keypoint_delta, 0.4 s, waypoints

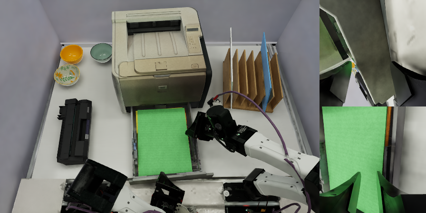R 124 867 381, -51 66 55, 82 57 8, 26. L 12 906 192, 27 55 79, -19 84 -52, 65. Camera 958, 0 87 50, 100 0 0

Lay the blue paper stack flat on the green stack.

R550396533554544505576518503 L498502493503505489501517493
